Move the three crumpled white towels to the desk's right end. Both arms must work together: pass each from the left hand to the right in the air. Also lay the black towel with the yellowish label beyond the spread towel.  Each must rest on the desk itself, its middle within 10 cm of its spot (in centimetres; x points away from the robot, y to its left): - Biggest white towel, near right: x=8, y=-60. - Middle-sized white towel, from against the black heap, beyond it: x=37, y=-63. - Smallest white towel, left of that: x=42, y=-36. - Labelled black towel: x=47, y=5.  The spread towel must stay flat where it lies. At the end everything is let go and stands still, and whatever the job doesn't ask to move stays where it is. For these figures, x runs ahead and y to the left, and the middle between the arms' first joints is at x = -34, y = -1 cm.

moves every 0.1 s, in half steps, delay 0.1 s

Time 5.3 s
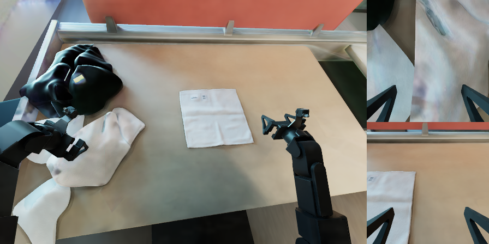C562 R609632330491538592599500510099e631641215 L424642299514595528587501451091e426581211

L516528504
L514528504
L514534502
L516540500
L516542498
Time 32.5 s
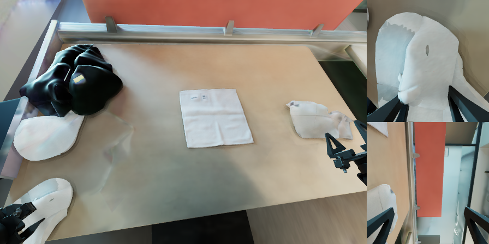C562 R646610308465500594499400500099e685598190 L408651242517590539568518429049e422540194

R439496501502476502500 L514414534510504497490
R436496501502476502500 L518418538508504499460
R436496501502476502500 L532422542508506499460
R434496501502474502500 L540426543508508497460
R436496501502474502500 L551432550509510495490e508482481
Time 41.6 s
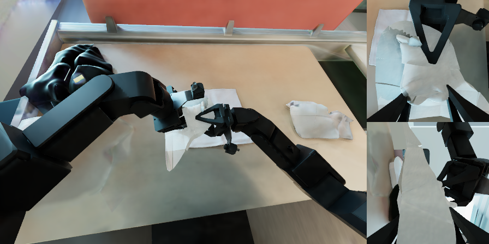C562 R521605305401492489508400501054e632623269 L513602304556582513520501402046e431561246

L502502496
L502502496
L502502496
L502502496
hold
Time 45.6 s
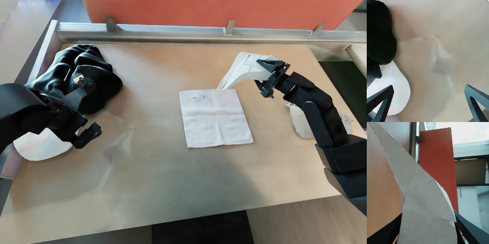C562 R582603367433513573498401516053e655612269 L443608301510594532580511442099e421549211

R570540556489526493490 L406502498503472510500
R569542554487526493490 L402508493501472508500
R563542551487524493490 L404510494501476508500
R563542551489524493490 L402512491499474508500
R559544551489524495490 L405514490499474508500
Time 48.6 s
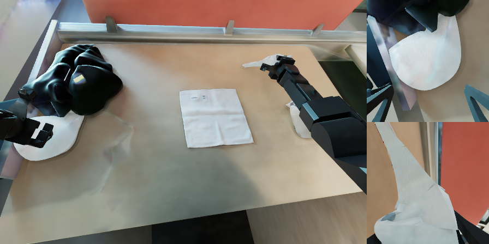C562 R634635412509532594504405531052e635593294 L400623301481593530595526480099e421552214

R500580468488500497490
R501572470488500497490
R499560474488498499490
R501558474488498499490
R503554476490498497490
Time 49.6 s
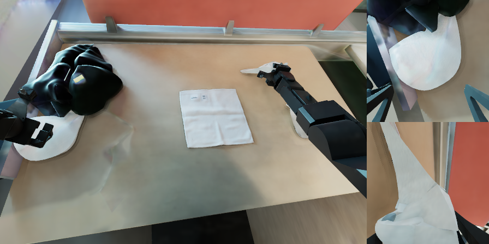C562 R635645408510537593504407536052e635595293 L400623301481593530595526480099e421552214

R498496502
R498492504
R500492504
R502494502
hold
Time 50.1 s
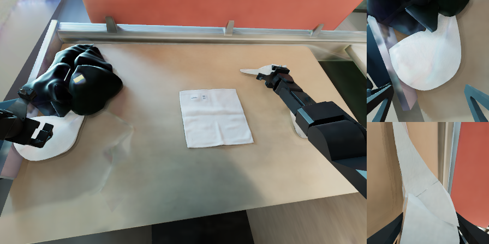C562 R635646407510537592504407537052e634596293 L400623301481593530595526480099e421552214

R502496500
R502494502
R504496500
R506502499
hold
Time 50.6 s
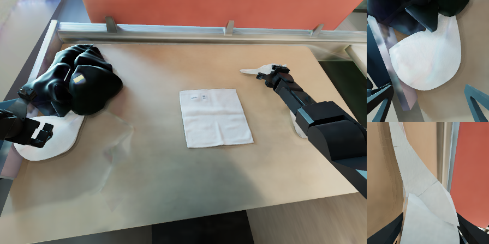C562 R634645408509537593503407537052e634596293 L400623301481593530595526480099e421552214

R502502498
hold
hold
R504504498
R504504498
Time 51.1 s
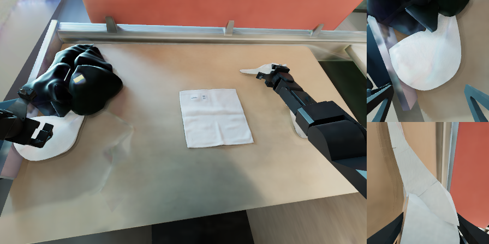C562 R634645408509536593503407536052e634596293 L399623301481593530595526480099e421552214

R504504498
hold
hold
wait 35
R500500500500500500540 L491510509500504500486
R500500500500500500540 L482522518500506500486
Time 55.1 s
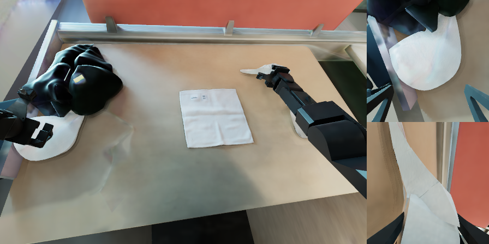C562 R634645408509537593503407536056e634596293 L399624301481593530594526478093e421553216

R500500500500500500540 L470536533500506500470
R500500500500500500523 L471546543498510500478
R500500500500500500509 L469550545500508498467
L466550538502508498480
R498496486 L472556519498502500490
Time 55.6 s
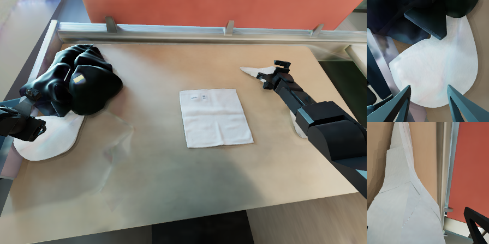C562 R634645408509537593503407536099e636598290 L392635309485593532591526467039e423559227

R497492470 L481556512
R493480453506498501500 L495558508
R492474445 L504564502
R485450450510496503500 L506548497496500500461
R487436454512496503500 L507530493496500500461
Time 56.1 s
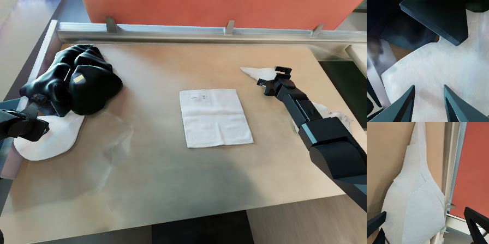C562 R633645396510540591502408540099e644609280 L389645312484593534592527470024e426564235

R494424467510494503500 L507524491496502500476
R497422475508492503500 L507520491494502499492
R502416484510492503500 L507520491494502499492
R500418482508492503500 L507518493494502499492
R497428474506492503500 L507518493
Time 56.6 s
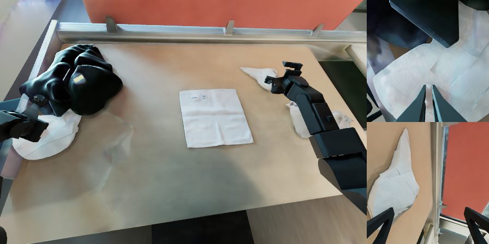C562 R632629390504537593500407537099e651612272 L389645312484593534592527470009e427565235

R493432471506492503500 L507516495
R496458479506496503500 L507516495
R494464477506494503500 L507516495
R491474469502494502500 L507514495
R493470469504494500500 L509514495
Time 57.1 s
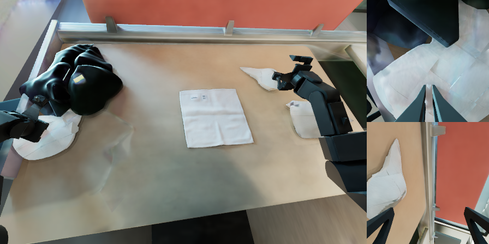C562 R629618385498535594499406535099e655611269 L389646312484593534592526470009e427565236

R496476481 L509514495
R496482483502498502500 L509514495
R496488479502498502500 L509514495
R498486480502496502500 L509514495
R500490482 L509514495
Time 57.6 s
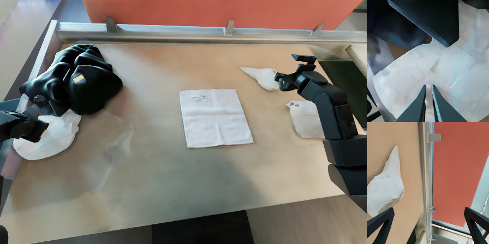C562 R626614381494534594498406533099e657612267 L389646312484593534592526470008e427565236

R504486486502498502500 L509514495
R498488484 L509514495
R500492482 L509514495
R500494486502498502500 L509514495
R503494490e513498491 L509514495
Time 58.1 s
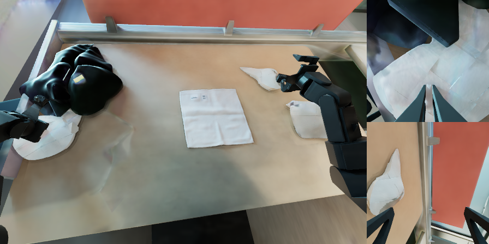C562 R625612378492533594498406533099e659612265 L389646312484593534592526470008e427565236

R507498493 L509514495
R507500495 L509514495
R498504496 L507514495
R496504496 L509514495
R496504496 L509514495
R496504496 L509514495
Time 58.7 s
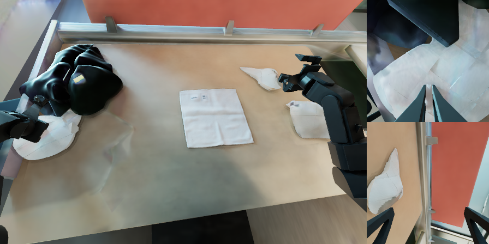C562 R626611378492532594498405532099e660612265 L389646312484593534592526470008e427565236

L509514495
L509514495
L509514495
L509514495
L509514495
L509514495
R487500491502494500500 L512506479
R476500481502486502500 L516500464
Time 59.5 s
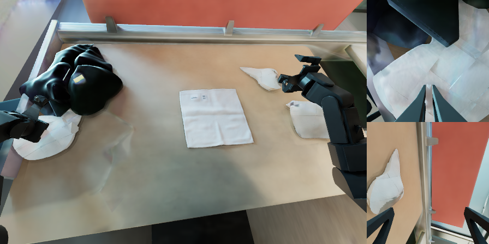C562 R625611377491531595499405531099e660612263 L389646312483593533592527471008e426564233

R463502468502480502500 L520488442
R464500462504478500500 L514476429
R456498459506474503500 L516452441
R452498457506472503500 L522432460
R454498457504474502500 L529416489506506499492
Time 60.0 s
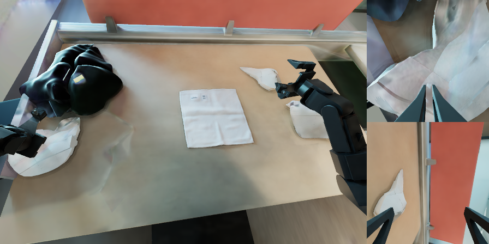C562 R613612368469528591496404528099e663613259 L393642297484594529592525469008e422559221

R454498457504474502500 L530412501506506497492
R452496457506472503500 L529406511508506497492
R453500455504472502500 L525396515510504499492
R455502455504474502500 L531396515510504499492
R452502457506474503500 L535402514510504499492
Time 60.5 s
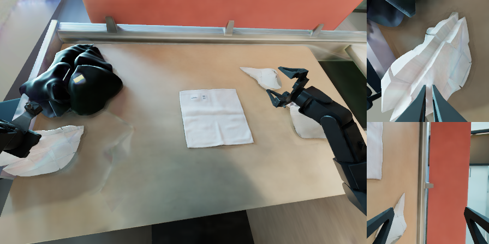C562 R600611357446523581493403523099e666613255 L400627294487596526591522465008e421552212

R452504457504472502500 L548410517510506497492
R454506457504472502500 L553414516508508497492
R456506459504474502500 L558422518508508497492
R454508457504474502500 L562428519508508497492
R452510457506474503500 L568434518509510495492
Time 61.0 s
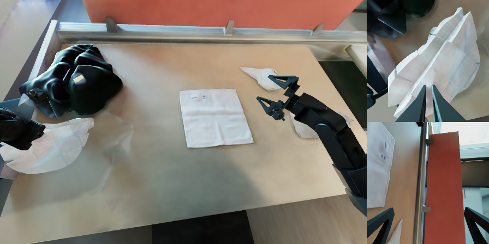C562 R586612345426516565494402517099e667613253 L414615296491596526590519461008e421549209

R454510459506474501500 L568438518508510497492
R452514459504472500500e501496506 L567440517506508497492
R452510461504472502500 L572442518507508495492
R454514463504474500500 L576444522509510495492
R455508467508476503500 L584448523509512495492
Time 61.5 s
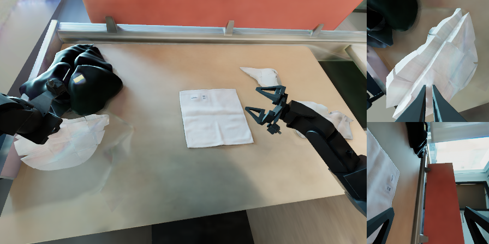C562 R574613333411511544494401511099e666614253 L429607297495597524589515458008e421548209

R451510467506474503500 L588454524509512495492
R447514466504474502500 L588456522509512495492
R445514468504474502500 L587456518507512495492
R445510470506474505500 L589456518507514493492
R445506474508474505500 L587458518509514495492
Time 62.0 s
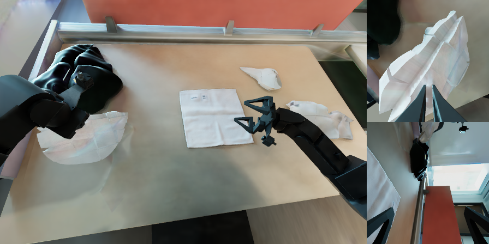C562 R561617320402506521495400507099e663616255 L447603299501597523587510452008e421550214

R447504474508474505500 L585460515509512495492
R447504474508474503500 L587462514507512495492
R447506474508474503500 L587464514507512495492
R445506474508474503500 L589466514507512493492
R444506476508474503500 L587466510507510495492
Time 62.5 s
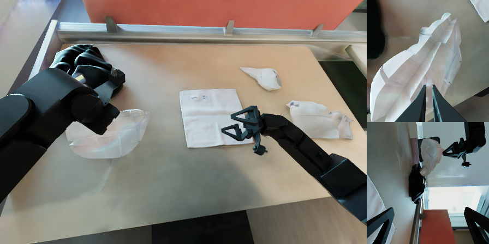C562 R549620309400501496499400502099e656619259 L466601300506598521585506447008e422553222

R465502492506486503500 L585466509507512495492
R485498510 L587466510509514495492
R498496516 L584468509507510495493e513484548
R498496516 L584468507507512495492e514476552
R498496516 L574470504506512497492
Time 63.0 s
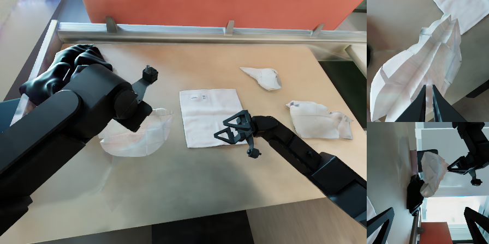C562 R545621307401499489501400500099e652620261 L484598301511597521582503443008e425555233

R499494512 L568476503504510496492
R497494506 L556478502504508496492
R498496504 L536476504506506497492e508466519
R498496502 L526476503506506499492e506456515
L518474504506504503492
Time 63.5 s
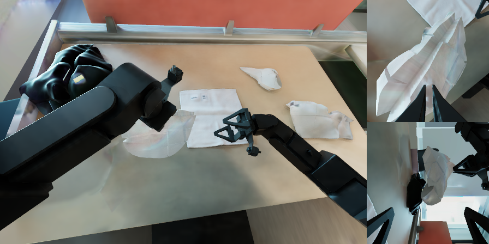C562 R545621308401500489500400499099e652619262 L495597302514597520580501440008e428553242

L526480503504504498493
L530482501504506496492
L526480501506506497492e507462511
L520478500504504498492e507454509
L514474504506504503493
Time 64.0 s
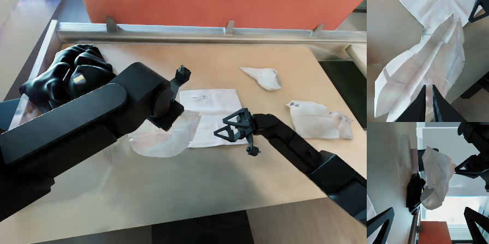C562 R545621308401500489500400499099e652619262 L500597302515597519579500439008e430548245

L522480504506504499492
L518484502504504498493
L512482501504504498492e504474502
L506482501e502472498
L502478504508502501492
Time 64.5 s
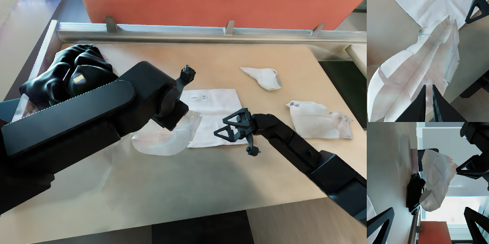C562 R545620308401500489500400499099e652619262 L502597302515597518578499438008e431545247

L504480502506500499492
L504480500
L504482504
L502488502
L500494500
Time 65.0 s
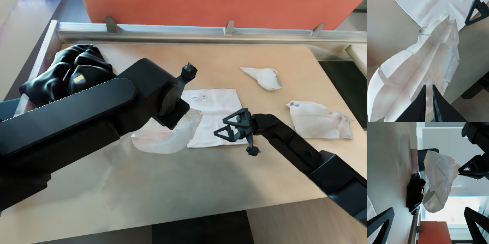C562 R545620308401500489500400499099e652619262 L502595302516597520578501437008e431543247

hold
hold
hold
hold
hold
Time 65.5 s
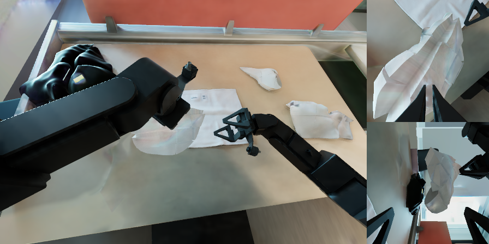C562 R545620308401500489500400499099e652619262 L502594302516597521578500437008e431543247

hold
hold
hold
hold
hold
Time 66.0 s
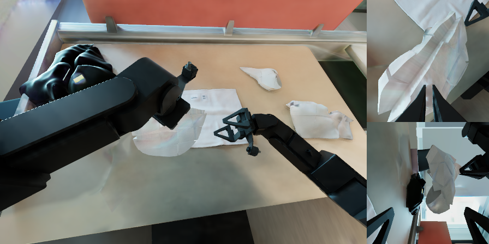C562 R545620308401500489500400499099e652619262 L502594302516597521578501437008e431543247

hold
hold
hold
hold
hold
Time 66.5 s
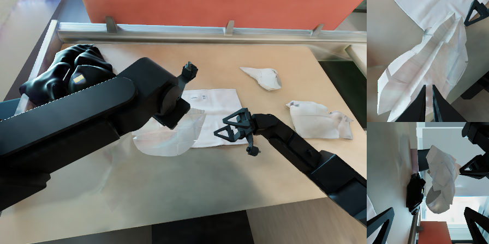C562 R545620308401500489500400499099e652619262 L502594302516597521578501437008e431543247

hold
hold
hold
hold
hold
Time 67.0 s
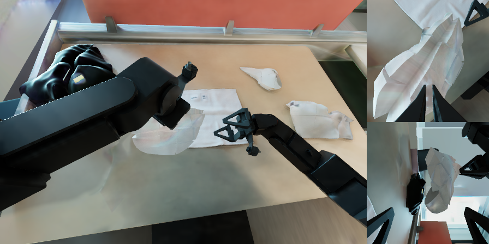C562 R545620308401500489500400499099e652619262 L502594302516597521578501437008e431543247

hold
hold
hold
hold
hold
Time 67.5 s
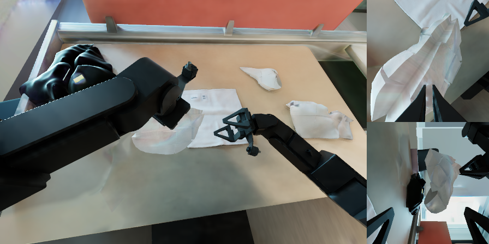C562 R545620308401500489500400499099e652619262 L502594302516597521578500437008e431543247

hold
hold
hold
hold
hold
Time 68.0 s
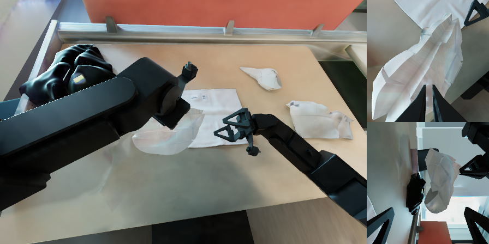C562 R545620308401500489500400499099e652619262 L502594302516597521578500437008e431543247

hold
hold
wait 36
R484496498
R468490495
R449480488
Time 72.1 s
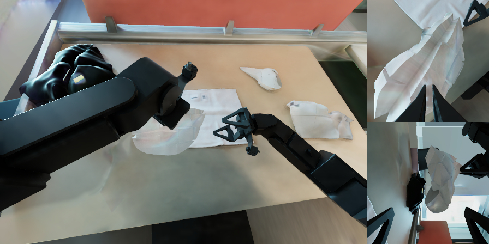C562 R543620309400500491500400500099e649620263 L502594302516597521578500437008e431543247

R439478483500498498500
R432474480
R430474480
R455484485
R463488486
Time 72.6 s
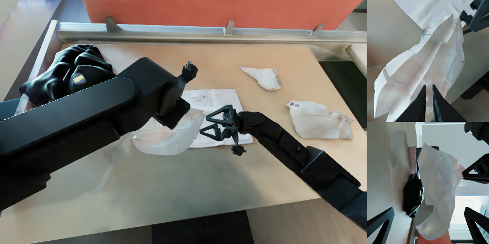C562 R528615306401500490500400500099e640621268 L502594302516597521578500437008e431543247

R463494492
R455488489
R469492489
R481496494
R484500498
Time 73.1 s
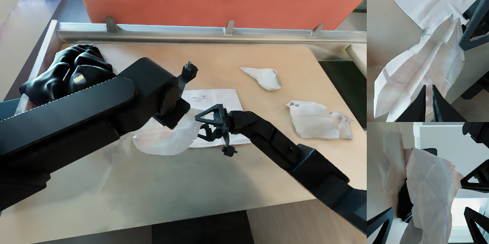C562 R521612305400500490500400500099e634622270 L502594302516597521578500437008e431543247

R479494494
R481494494
R485496494
R485496494
R483496494
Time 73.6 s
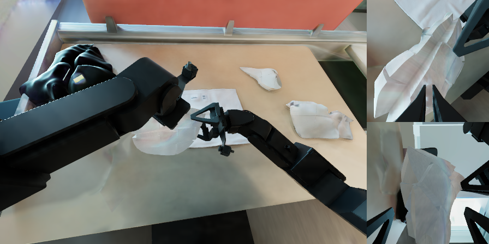C562 R517610305400500490500400499099e632622271 L502594302516597521578500437008e431543247

R485496494
R490500495500498500460
R496502498500498500460
R498506498498500498460
R498506498498500498460
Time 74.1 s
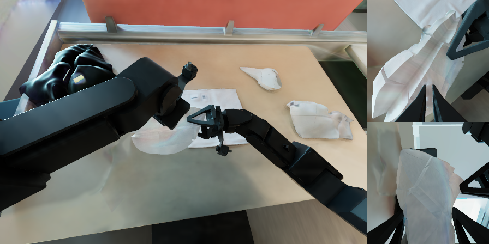C562 R515609305401500490500400499051e630622272 L503594302516597521578500437008e431543247

R498502496500498500460
R498502498500500500460
R498506498498500498460
R498504498498500498461
R500504498500500500461
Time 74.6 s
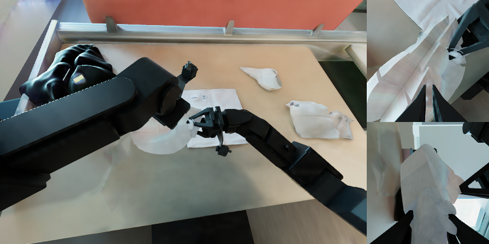C562 R515609304401500490500400499040e630622272 L502594302516596521578500438008e431543247

R500504498
R500504498
R500504498
R500504498
hold
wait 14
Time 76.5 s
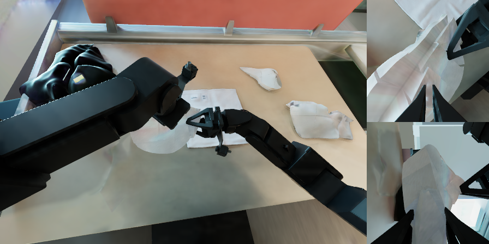C562 R515609304401500490500400499039e630622272 L502594302516597521578500438009e431543247

hold
hold
hold
hold
hold
